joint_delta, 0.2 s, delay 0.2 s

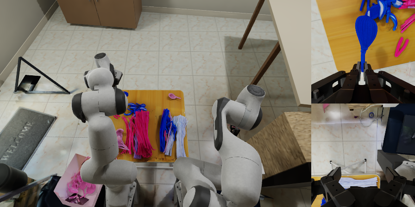R joints -14 -47 -19 -155 -14 108 23, 249 -389 307, -1 2 -100, -100 2 1, 85. L joints -1 26 12 -108 -12 130 76, 614 306 131, -3 -7 -100, -97 22 2, 6. Camera -198 -19 1247, 53 2 -85, 2 -100 -1

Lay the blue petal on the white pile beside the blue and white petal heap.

L542648477590450555537494
